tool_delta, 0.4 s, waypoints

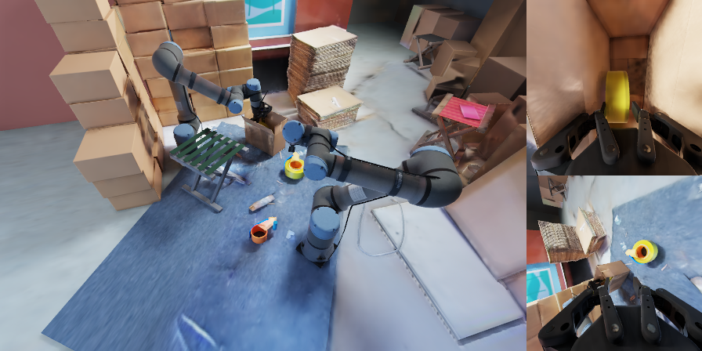R 146 679 919, 14 65 75, -13 76 -63, 48. L -16 895 1356, 13 98 16, -64 20 -75, 52. Camera 1034, 0 71 70, 100 0 0

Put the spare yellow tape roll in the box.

R500500500500500500501 L500488445500500500501
